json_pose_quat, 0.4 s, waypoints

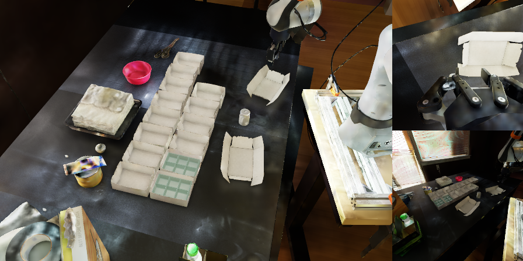R 249 -365 96, 1 0 -100, 55 84 0, 54. Camera 580 717 916, -1 -65 -76, -100 1 0
{"arm": {"position": [0.249, -0.365, 0.096], "rotation": [0.005, 0.287, 0.958, 0.001], "gripper": 0.054}}

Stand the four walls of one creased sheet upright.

{"arm": {"position": [0.228, -0.355, 0.031], "rotation": [0.000, 0.286, 0.958, -0.001]}}
